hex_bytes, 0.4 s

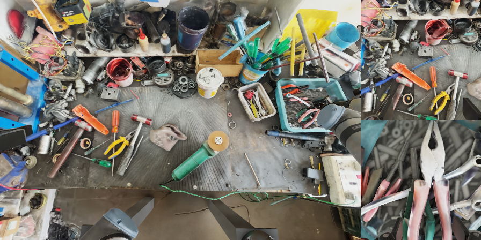R 588 741 243, -15 97 21, 56 26 -78, 66. L -371 367 88, 2 87 49, 100 -1 -2, 88. Camera 795, -1 96 28, 100 1 0

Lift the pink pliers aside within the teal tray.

7FC8148367FB807804B1C800800800800800800000
